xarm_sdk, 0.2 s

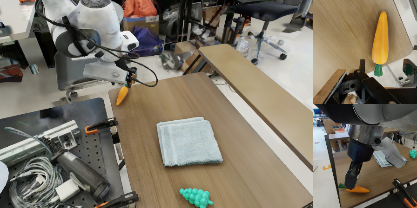R 406 311 47, 11 25 -96, -87 49 2, 63. Camera 364 -329 531, 20 70 -69, 96 -27 0
arm.set_servo_cartesian([405.8, 310.7, 46.9, 178.6, 16.1, -119.5])
arm.set_gripper_position(588)

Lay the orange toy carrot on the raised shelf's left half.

arm.set_servo_cartesian([405.3, 312.6, 38.0, 170.5, 11.9, -119.6])
arm.set_gripper_position(585)
